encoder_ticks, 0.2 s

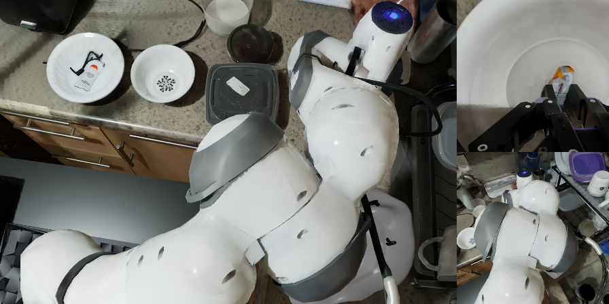R joints 26 47 29 -98 -32 138 26, 520 -407 27, 0 1 -100, 72 69 1, 23. Camera 66 -196 1036, 28 3 -96, 12 -99 0
2340,2588,2375,927,1689,3619,2344,23

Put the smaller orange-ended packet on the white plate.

2340,2584,2374,925,1688,3620,2345,0
